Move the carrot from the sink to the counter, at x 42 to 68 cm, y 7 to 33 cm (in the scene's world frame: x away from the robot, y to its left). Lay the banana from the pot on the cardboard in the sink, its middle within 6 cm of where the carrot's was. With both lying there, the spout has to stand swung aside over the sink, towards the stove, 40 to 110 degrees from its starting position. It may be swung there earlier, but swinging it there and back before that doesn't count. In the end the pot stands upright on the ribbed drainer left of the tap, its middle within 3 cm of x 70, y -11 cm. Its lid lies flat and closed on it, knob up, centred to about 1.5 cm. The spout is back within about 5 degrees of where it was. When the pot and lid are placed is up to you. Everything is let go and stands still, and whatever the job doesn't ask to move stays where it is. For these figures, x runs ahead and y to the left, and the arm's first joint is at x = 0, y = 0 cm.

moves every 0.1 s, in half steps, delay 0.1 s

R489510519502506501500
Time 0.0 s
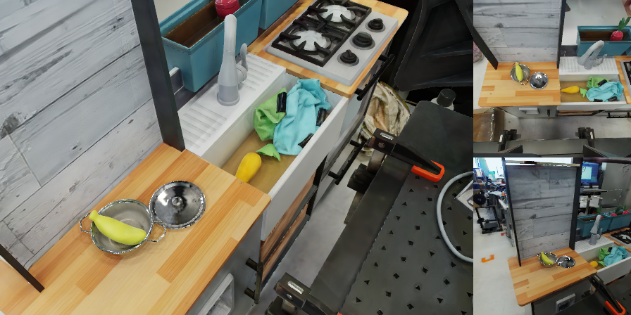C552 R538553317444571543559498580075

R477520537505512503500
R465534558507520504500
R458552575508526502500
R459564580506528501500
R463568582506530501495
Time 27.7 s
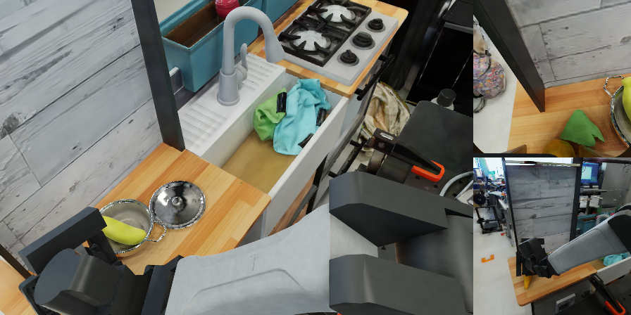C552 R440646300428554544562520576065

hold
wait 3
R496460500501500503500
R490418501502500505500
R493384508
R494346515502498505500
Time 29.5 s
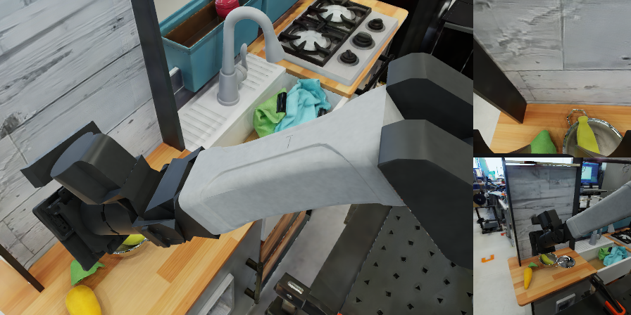C552 R447631317428563531549513586052

R531472535502478485500
R527476526502482485500
R525486516501484487500
R526494510499486486500
R528506507499490486500
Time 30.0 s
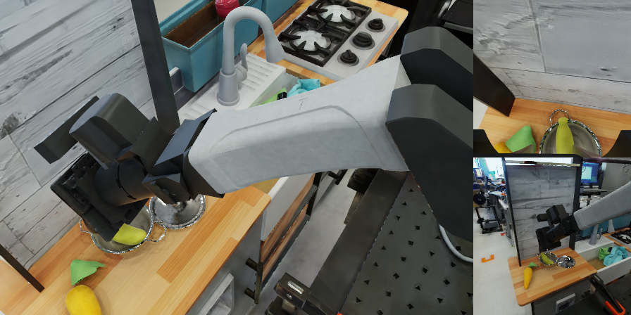C552 R450629324429566524540510591049

R530510508497492485500
R531512510497494485500
R531516510497494485500
R533522511498494483500
R531528506498496483500
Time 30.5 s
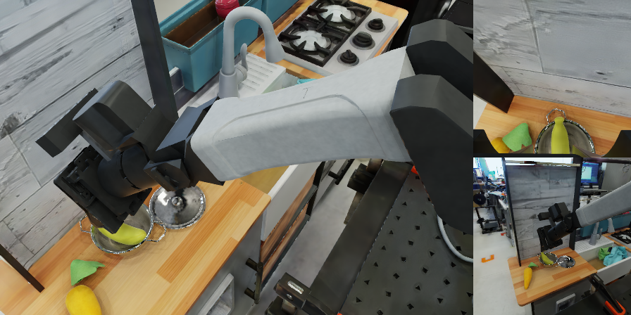C552 R451628326429567521536509593049

R531528501497496485500
R529526498496498486500
R527522497496498486500
R527522497496498486500
R526522499496500486500
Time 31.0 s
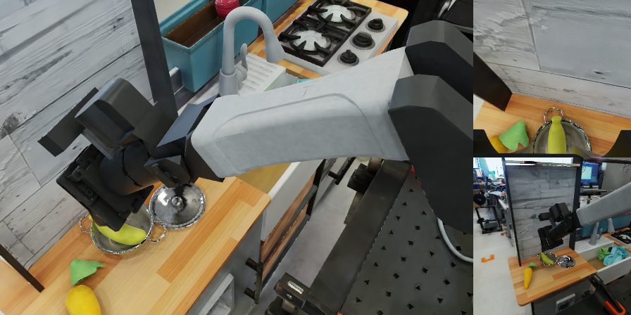C552 R452629327430568520535508593049

R523520499497500489500
R518514501498500492500
R511508501
R505504498
hold
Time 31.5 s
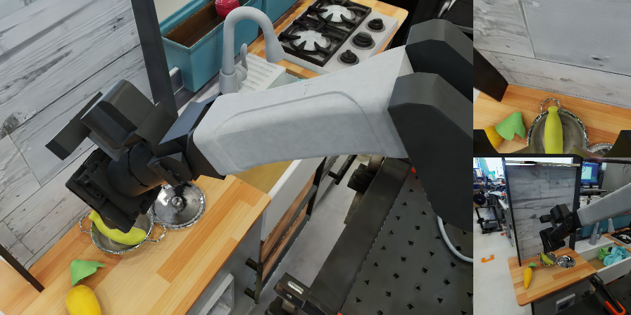C552 R455631327434572519535508593049

hold
hold
R489516499
R480530498499496502500
R476546498
R481550494500494500500
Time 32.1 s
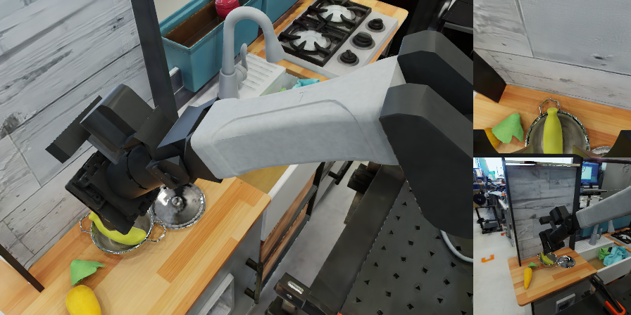C552 R454634328433572519535508593049

R485538494
R488524498
R486512501
R486504501
R486500501
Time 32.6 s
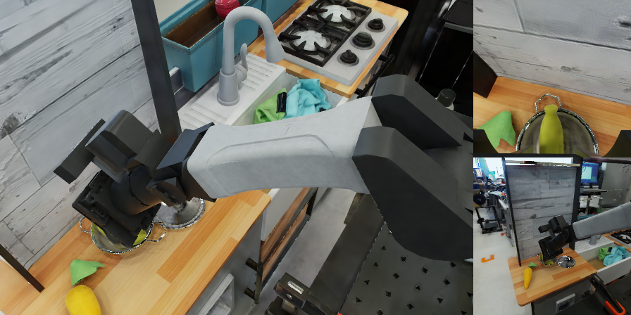C552 R453644328434573517534508594049

R488504500
R488506500
R491508500
R493510501
R493502501
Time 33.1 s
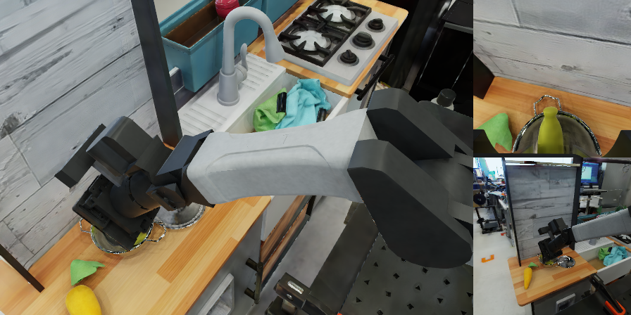C552 R453647328434573517533508594049

R490496501
R490490501
R490488501
R493490501
R494492499
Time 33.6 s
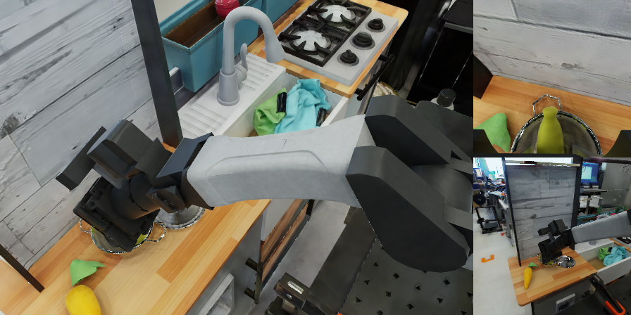C552 R452648328434573517533508594049

R494492499
R494492499
R496492500
R496492500
R495492502
R495492502
R495492502
R497496501
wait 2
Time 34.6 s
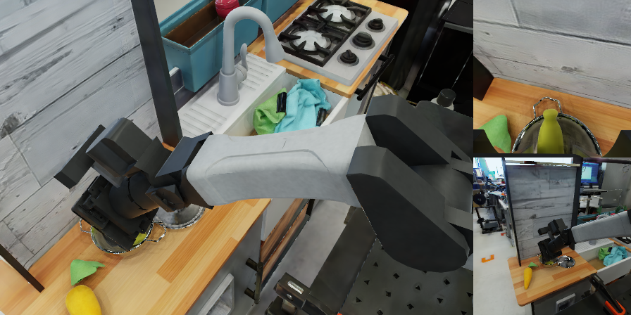C552 R452647328433572517533508594049

R500500500500500500465
R500500500500500500465
R500500500500500500479
R500500500500500500492
R500500500500500500493
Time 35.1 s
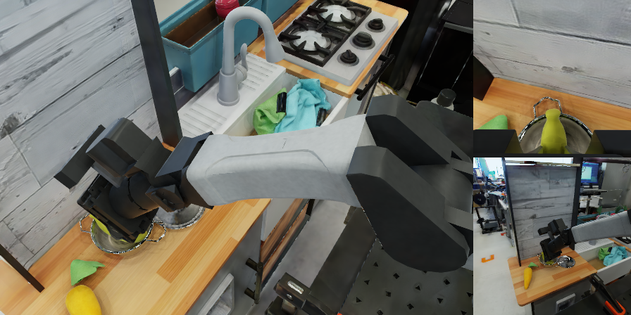C552 R452647328433572517533508594022

R500500500500500500493
R490464506502500505490
R479430509503500511490
R479410509504500509490
R480390507504500509490
R483390506502500508490
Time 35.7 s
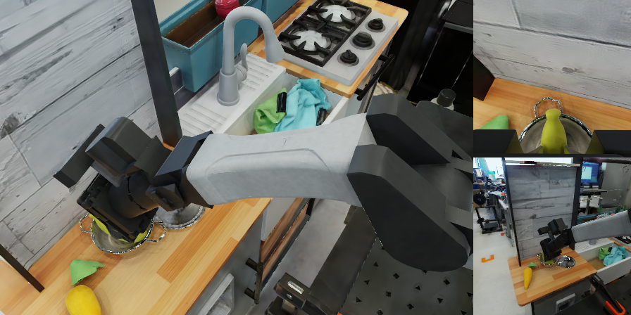C552 R451646328433572517533508594022

R490402506502502505490
R494426503
R501454498
R506472497
R508474498
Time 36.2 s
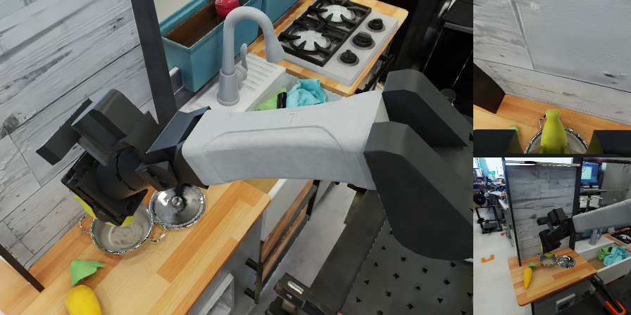C552 R449636329430569518532508594022

R504472500
R502468501
R496462503
R494464503
R493472505
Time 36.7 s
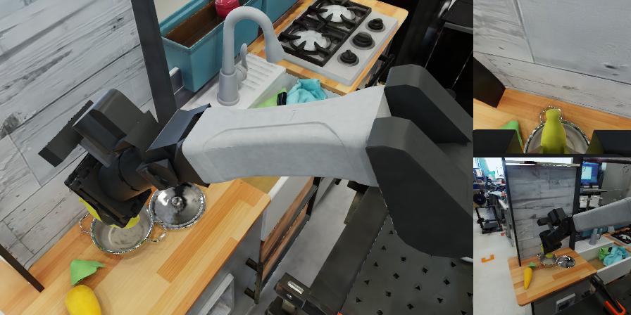C552 R450635329432571518533508594022

R496490503
R502508501
R503516499
R503516499
R503514499
R503514499
R503514499
R503514499
R503514499
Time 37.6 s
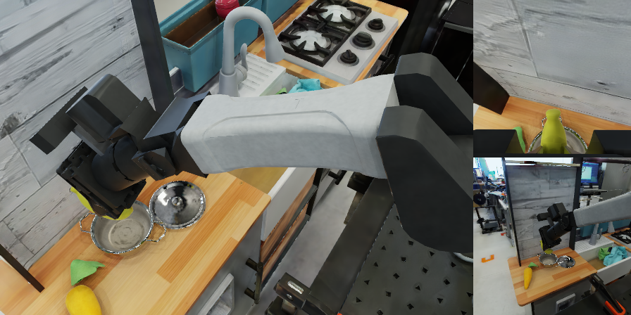C552 R449630329430569518533508594022

R503514499
R519494515503500499490
R537476532
R558472548
R555440574508500507490
R540412589514498517490
R507402573515496522490
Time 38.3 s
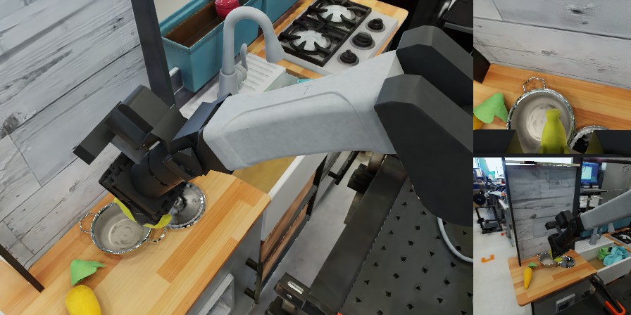C552 R464639332440579516537509593022

R506414563516494520490
R515434554514492517490
R535452552510490510490
R527458545511490509490
R533458560511494509490
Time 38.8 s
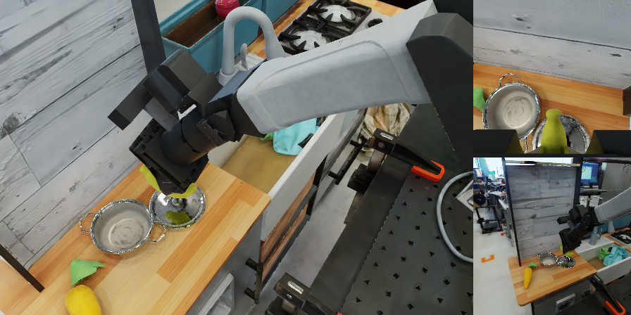C552 R473635342439578518537508592022

R536456566513494510490
R539454570513494510490
R526452560512492511490
R526458565512492511490
R528464564513492510490
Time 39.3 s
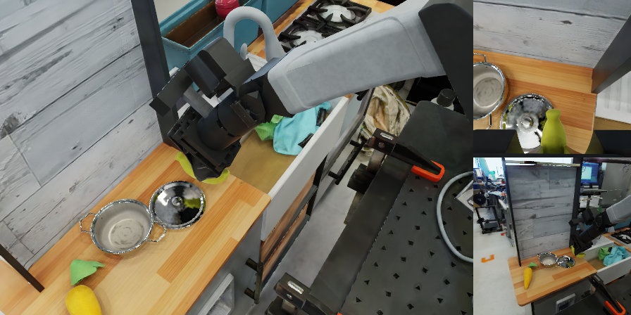C552 R486639351443580518539507592022

R536472566514492508490
R529474555512492507490
R529484558512492507490
R531494559510492506490
R537508560510492503490
